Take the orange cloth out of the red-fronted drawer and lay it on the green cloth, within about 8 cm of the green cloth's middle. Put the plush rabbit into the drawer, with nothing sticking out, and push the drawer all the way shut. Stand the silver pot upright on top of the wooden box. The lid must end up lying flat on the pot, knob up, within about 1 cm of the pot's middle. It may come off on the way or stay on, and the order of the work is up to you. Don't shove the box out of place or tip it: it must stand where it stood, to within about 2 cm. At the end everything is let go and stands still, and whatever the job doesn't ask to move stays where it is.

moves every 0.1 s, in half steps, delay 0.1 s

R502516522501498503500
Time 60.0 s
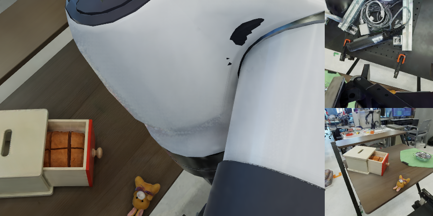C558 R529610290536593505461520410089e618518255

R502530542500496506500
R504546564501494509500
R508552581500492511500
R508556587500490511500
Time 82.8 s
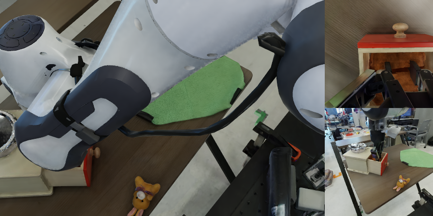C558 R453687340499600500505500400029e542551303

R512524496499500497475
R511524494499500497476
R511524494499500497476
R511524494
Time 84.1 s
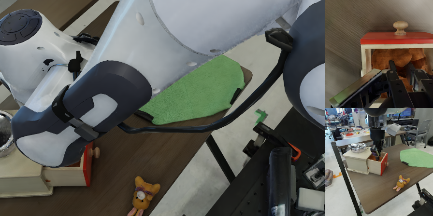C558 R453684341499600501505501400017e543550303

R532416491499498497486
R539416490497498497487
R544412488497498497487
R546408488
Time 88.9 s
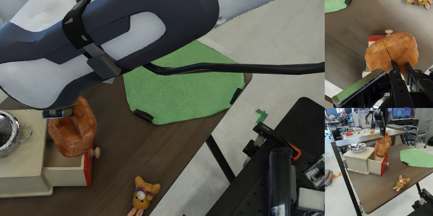C558 R461649340500600500506500400012e559531296

hold
hold
hold
hold
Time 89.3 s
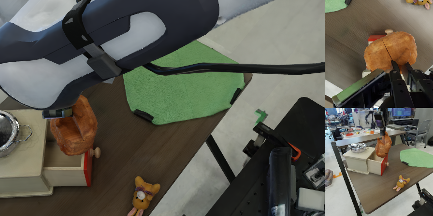C558 R461649340500600500506500400012e559531296

R521506522501490498490
R540510544501478498490
R553514561501470498490
R564516571500466500490
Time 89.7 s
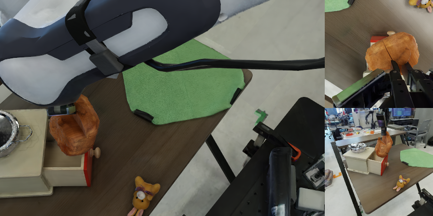C558 R462649343500600499511499401012e560531297

R569516576502462501490
R566514570502462501490
R564514570503460503490
R563512569503460503490
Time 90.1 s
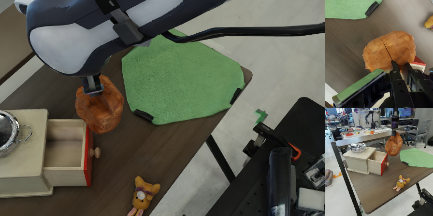C558 R472652354502600499528498404012e562531301

R562512566503460503490
R563512569503460503490
R564512570503460503490
R561512568505460504490
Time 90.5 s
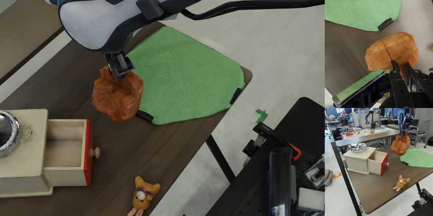C558 R481654365502600498546498411012e565531304

R561514568505460504490
R559516567505458504490
R558520569503456503490
R557526571503454503490
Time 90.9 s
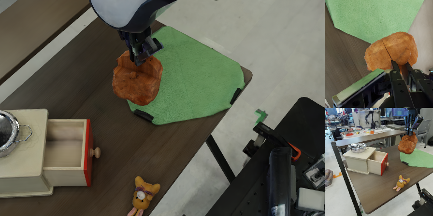C558 R492656376501600498564498423012e569532308

R556532570503456503490
R551538571503458503490
R547546569504460502490
R543550569504460502490
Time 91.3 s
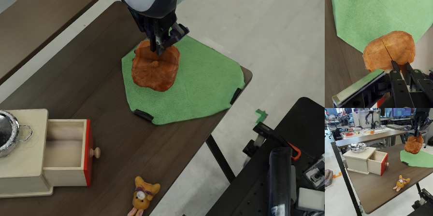C558 R501660384501600498577498436012e571533312

R530560560506468502490
R519566549505474504490
R509564541503484503490
R505558536503490503490
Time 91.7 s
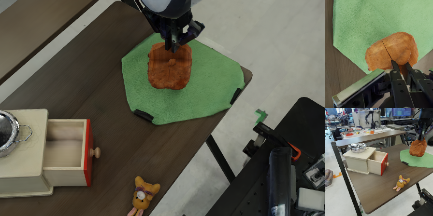C558 R508669392501600498586498448012e571537318

R504550538503494503490
R505544541506494502490
R507542542506496502490
R509544542504496502490
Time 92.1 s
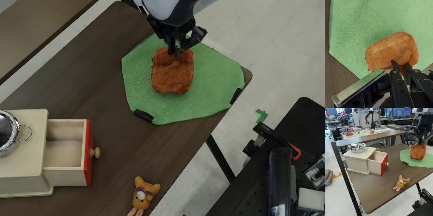C558 R509675395501600498586498450012e570541322

R510544543
R512546546
R506534537506496502490
R503524529506496502490
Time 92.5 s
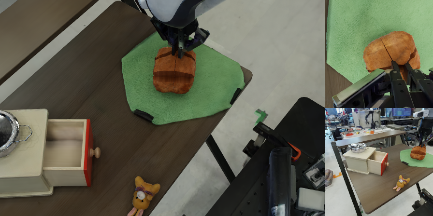C558 R511682399501600498586498450012e570545326

R498512521506498502490
R498504516
R498502516506498502527
R498502514504498502527
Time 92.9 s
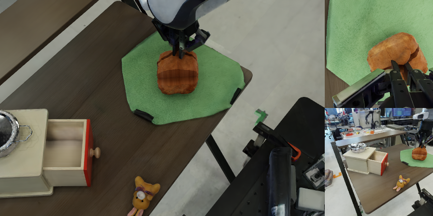C558 R511683401500600498587499450012e569547327

R500504511504498500526
R501504509503498499517
R500504504502498501507
hold
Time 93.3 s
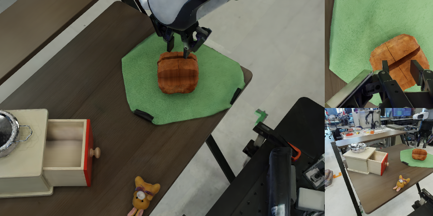C558 R511683402500600500587500451038e569547327

hold
hold
hold
hold
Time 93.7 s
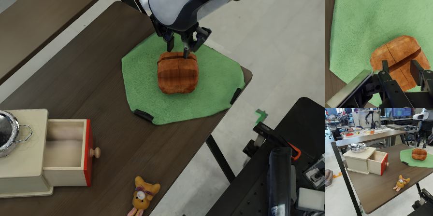C558 R511683402500600500587500451038e569547328

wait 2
R495488470497500501506
R489480442493500501506
R487472421492500503505
R485470399489502506507
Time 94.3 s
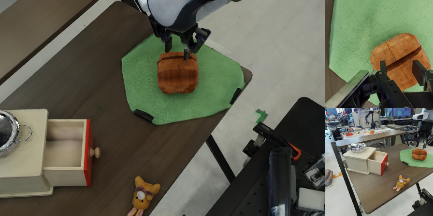C558 R509683399499600499588500452044e570546327

R486468386486504507507
R489470385486504507505
R491476384488504508506
R491482384489504506506
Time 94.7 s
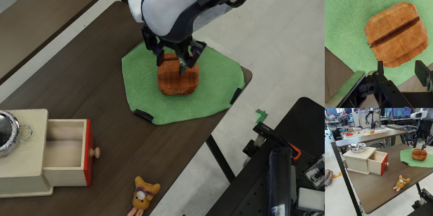C558 R506681385497600493588500453051e570542323

R494486387489504506506
R492490387489506506506
R492490387489506506506
R493490389489506506505
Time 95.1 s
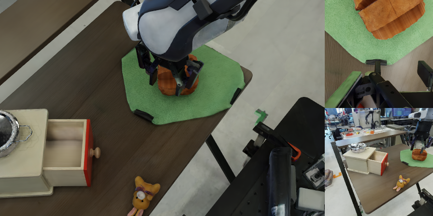C558 R503682371494599488588500453064e571538320

R493488389489506506506
R495488390489506506506
R496488394489506506505
R496488393489506506506
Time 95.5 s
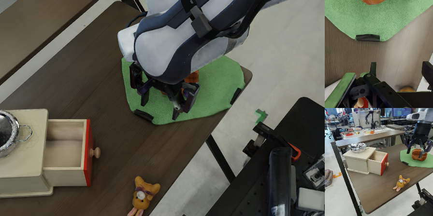C558 R500682358491598483588500453070e571536317

R496488393490504504506
R497490395491504505505
R496492394491504505507
R497494397489504506507
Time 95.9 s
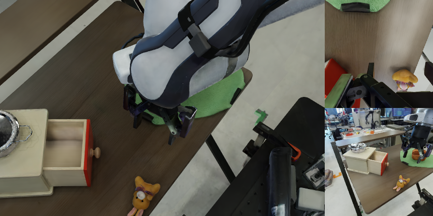C558 R497683344488597478588500452077e572535315

R500494405490504504506
R504494428492502503500
R506496442494502504505
R507498451497502503505
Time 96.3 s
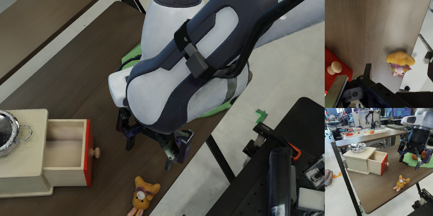C558 R494684331486595473588500452084e571534314

R507500455497502503505
R506500459
R504500463
R505500467497502503500
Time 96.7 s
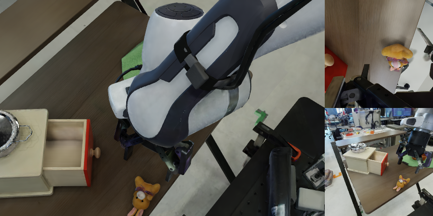C558 R494685327485595472588500452088e571534314

R504502469
R504502469
R504504469495502502500
R502504473
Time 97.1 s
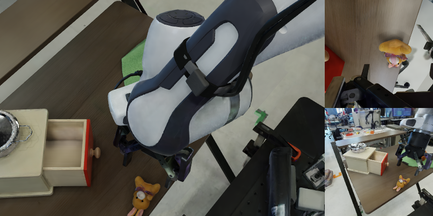C558 R494685324484595472588500452088e571534313

R504502480
R503500486
R505500489
R505500489
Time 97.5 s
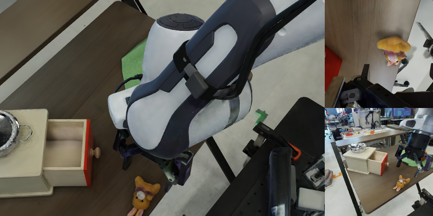C558 R494686322484594471588500452088e571534314

R505500489
R505500489
R503500493
R502498496
